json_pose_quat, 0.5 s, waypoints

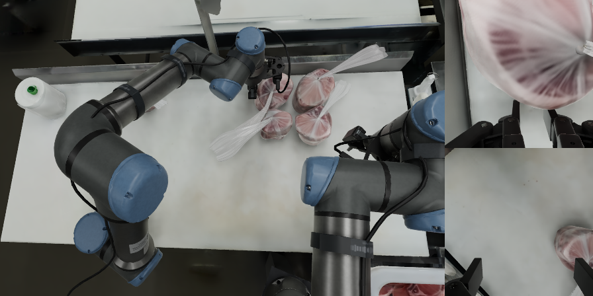R 443 -328 300, -1 0 -100, 28 96 -1, 87. L 630 37 55, 0 0 -100, -94 -34 0, 26. Camera 230 -133 1004, 16 20 -97, 36 -92 -13
{"right": {"position": [0.443, -0.328, 0.300], "rotation": [0.003, -0.143, -0.990, 0.003], "gripper": 0.087}, "left": {"position": [0.630, 0.037, 0.055], "rotation": [0.001, -0.818, 0.575, -0.001], "gripper": 0.026}}

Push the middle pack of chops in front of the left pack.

{"right": {"rotation": [0.004, -0.143, -0.990, 0.003], "gripper": 0.088}, "left": {"position": [0.628, 0.037, 0.055], "rotation": [0.000, -0.818, 0.575, -0.001]}}
